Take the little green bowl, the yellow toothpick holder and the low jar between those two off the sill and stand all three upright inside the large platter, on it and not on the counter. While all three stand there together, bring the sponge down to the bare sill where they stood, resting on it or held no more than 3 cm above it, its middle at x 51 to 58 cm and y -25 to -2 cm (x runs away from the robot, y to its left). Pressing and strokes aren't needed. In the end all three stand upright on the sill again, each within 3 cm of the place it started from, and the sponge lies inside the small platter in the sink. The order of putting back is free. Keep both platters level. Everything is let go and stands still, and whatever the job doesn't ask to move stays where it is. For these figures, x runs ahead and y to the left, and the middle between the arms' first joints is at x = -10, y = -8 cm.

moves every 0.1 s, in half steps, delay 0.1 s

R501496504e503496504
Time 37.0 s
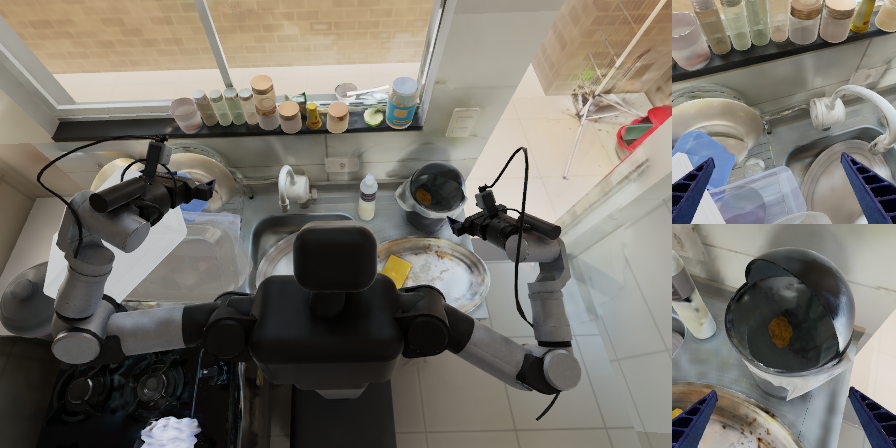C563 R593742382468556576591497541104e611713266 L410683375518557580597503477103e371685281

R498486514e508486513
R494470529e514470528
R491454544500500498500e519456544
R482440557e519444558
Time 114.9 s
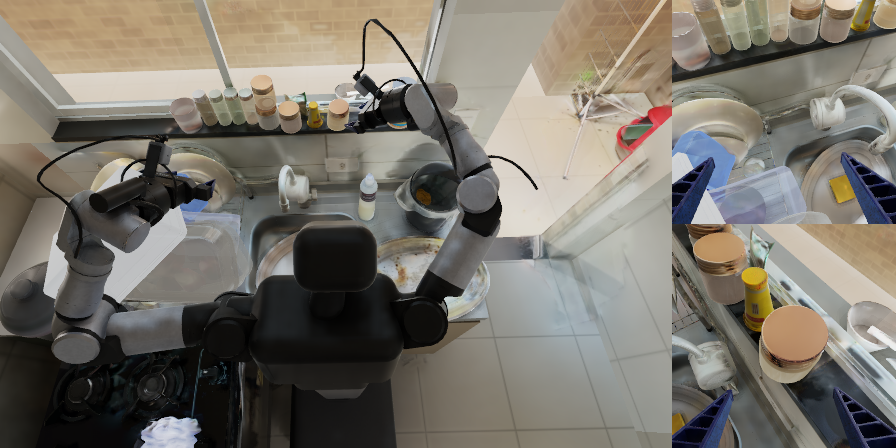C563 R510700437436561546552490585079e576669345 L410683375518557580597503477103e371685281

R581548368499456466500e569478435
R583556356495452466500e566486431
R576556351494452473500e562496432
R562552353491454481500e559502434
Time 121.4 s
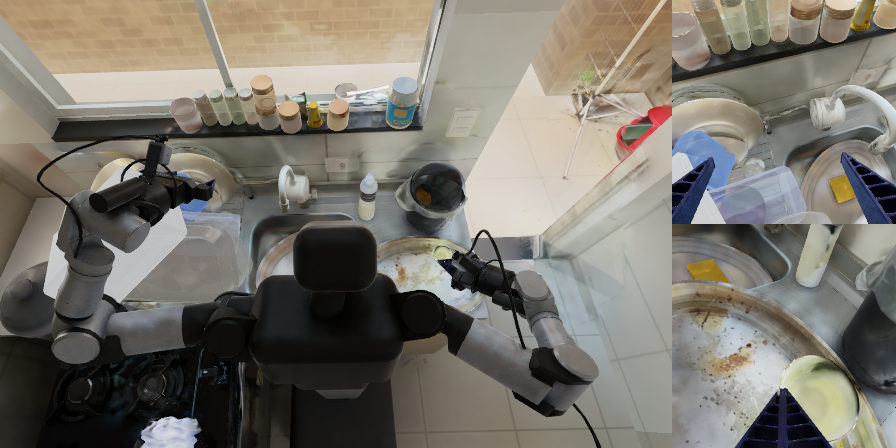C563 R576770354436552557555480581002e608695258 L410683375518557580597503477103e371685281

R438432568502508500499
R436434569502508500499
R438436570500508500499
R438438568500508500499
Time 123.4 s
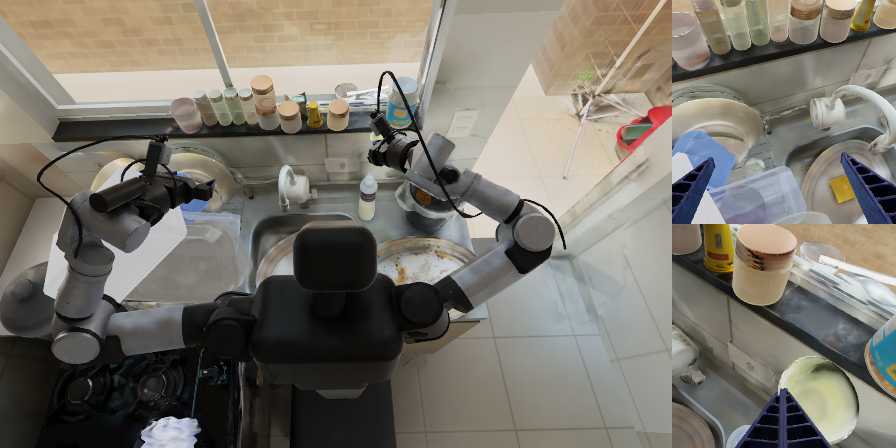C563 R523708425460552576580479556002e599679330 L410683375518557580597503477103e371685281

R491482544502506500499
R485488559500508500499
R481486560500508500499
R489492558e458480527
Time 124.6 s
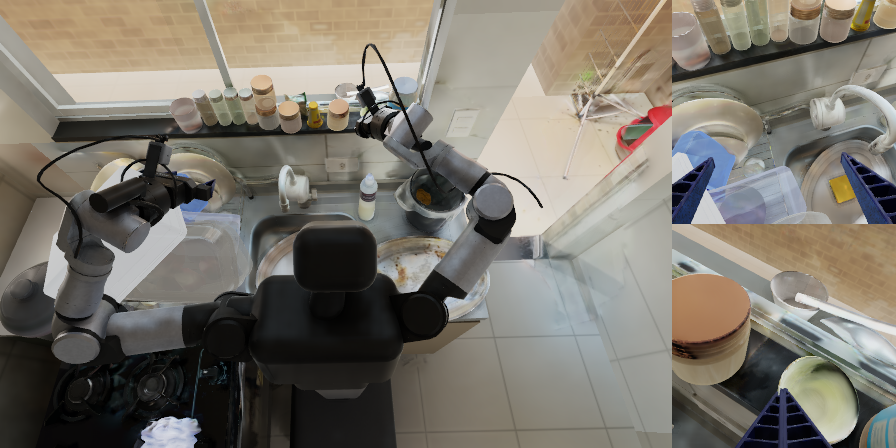C563 R518709449465552578583479551002e583675344 L410683375518557580597503477103e371685281

R500504502500502500525
R500500500500500500517
hold
hold
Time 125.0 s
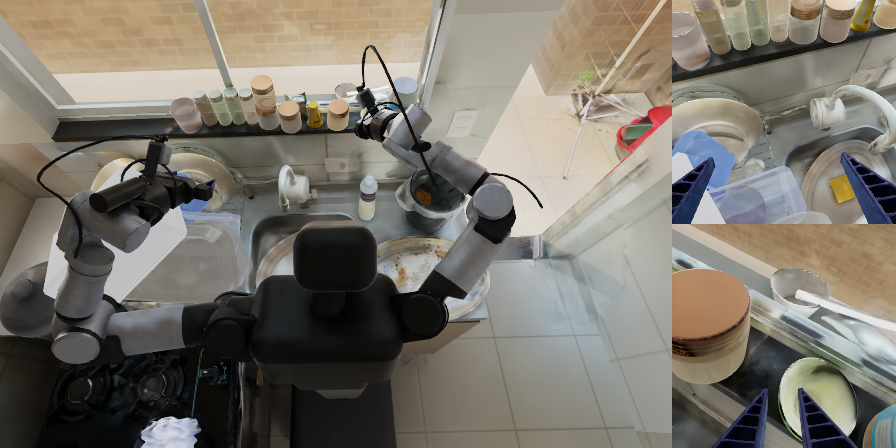C563 R518710449466552578584479550025e583675344 L410683375518557580597503477103e371685281

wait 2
R509472478
R520444457
R528434443
R533446436
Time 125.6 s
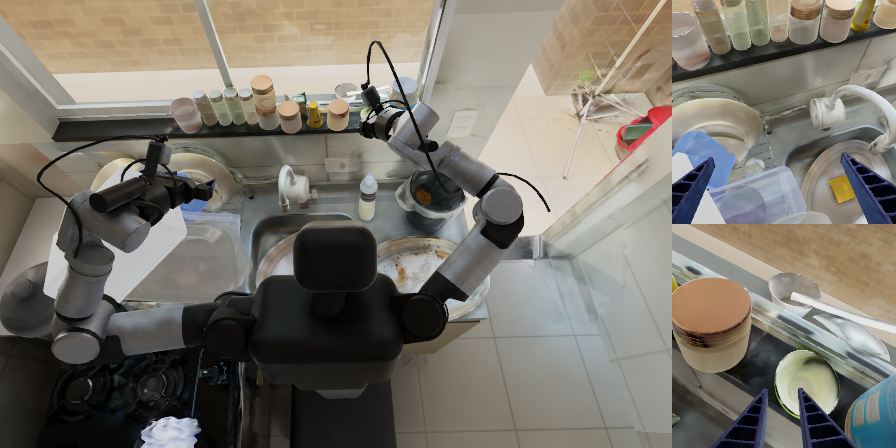C563 R521703443466552578584480550025e587673340 L410683375518557580597503477103e371685281

R536450434500498498540
R534448434500498498540e534476442
R519468463502500500540e519482463
R507492491502500500522
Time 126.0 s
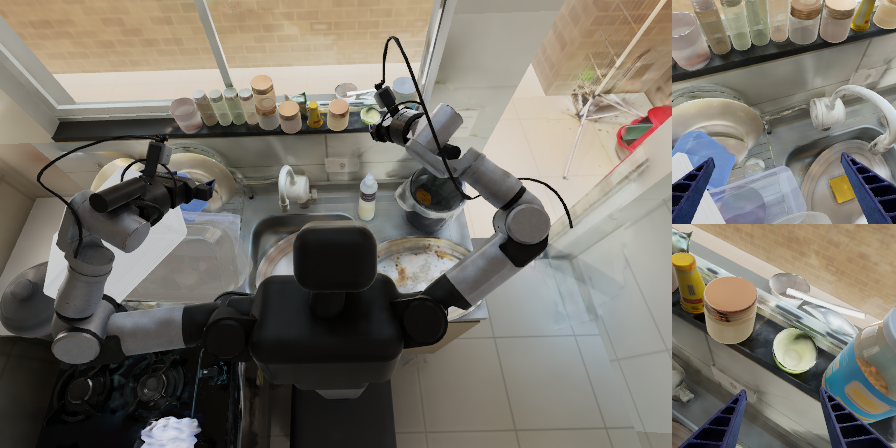C563 R528694431465552578584480551058e594669330 L410683375518557580597503477103e371685281

R500504500500500500509
hold
hold
hold
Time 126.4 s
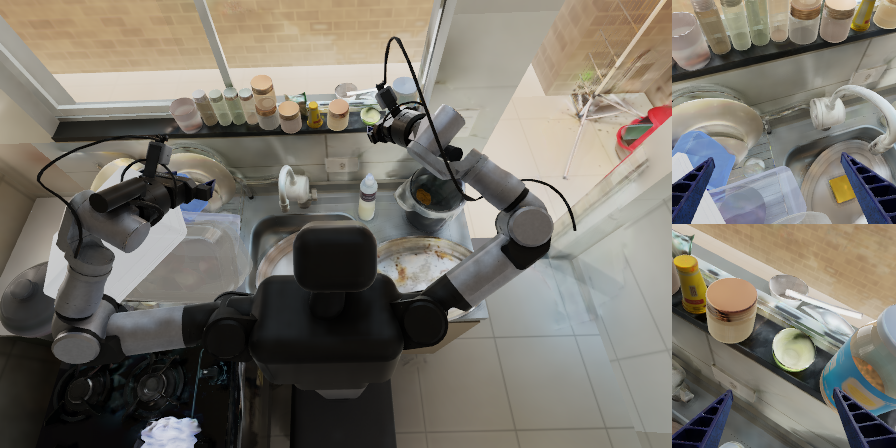C563 R528692430465551578584479551080e595668329 L410683375518557580597503477103e371685281

hold
hold
hold
hold
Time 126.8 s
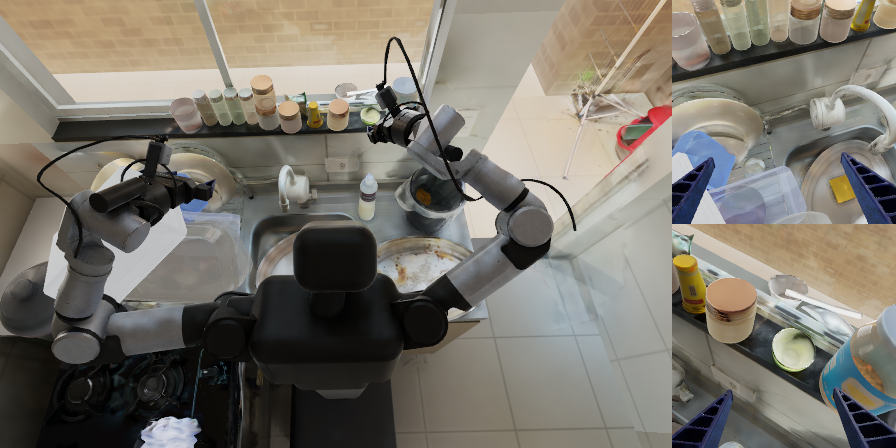C563 R528693430465551578584479551080e594668329 L410683375518557580597503477103e371685281

hold
hold
hold
hold
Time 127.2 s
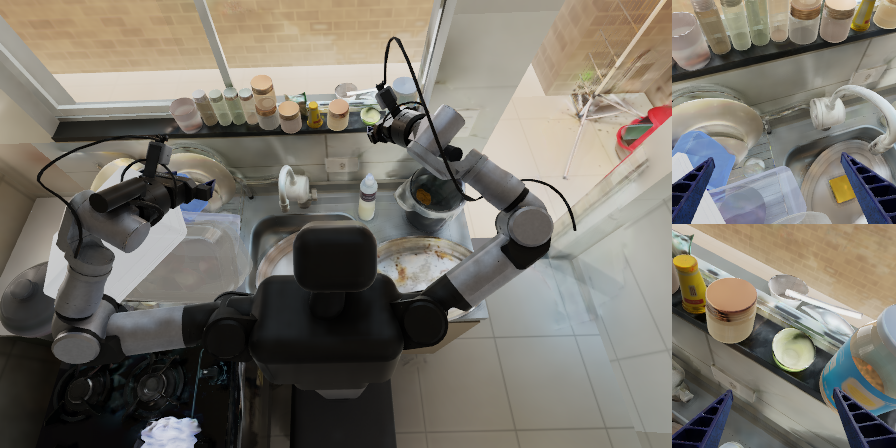C563 R528693430465551578584479551080e594668329 L410683375518557580597503477103e371685281

hold
hold
hold
hold
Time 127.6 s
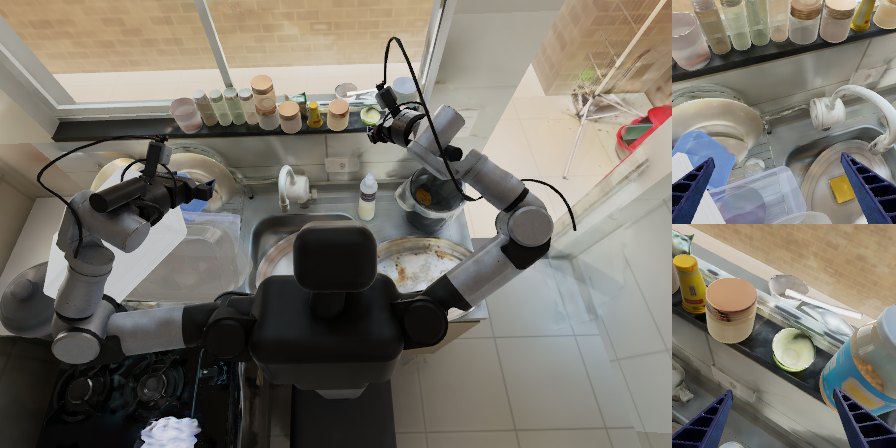C563 R528693430465551578584479551080e594668329 L410683375518557580597503477103e371685281

done
